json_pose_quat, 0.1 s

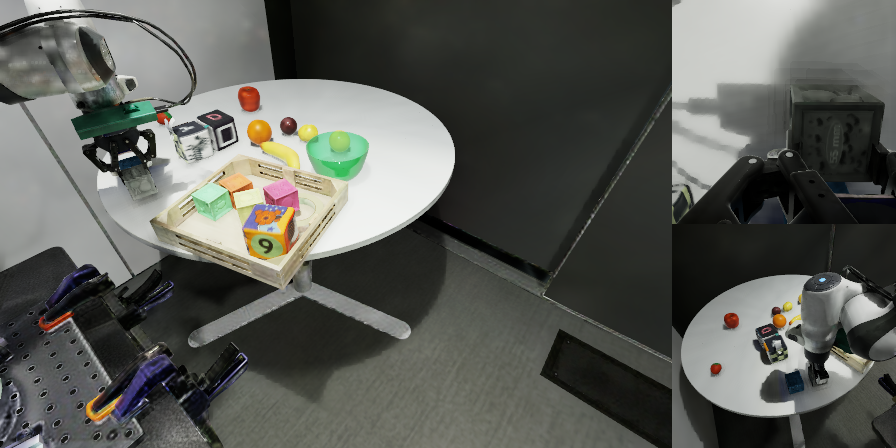R 389 346 55, -1 0 -100, -98 22 0, 48. Camera 206 -426 480, 55 50 -67, 66 -75 -2
{"arm": {"position": [0.389, 0.346, 0.055], "rotation": [0.003, 0.624, -0.782, 0.000], "gripper": 0.048}}

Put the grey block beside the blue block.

{"arm": {"position": [0.397, 0.359, 0.048], "rotation": [0.003, 0.636, -0.771, -0.001], "gripper": 0.008}}
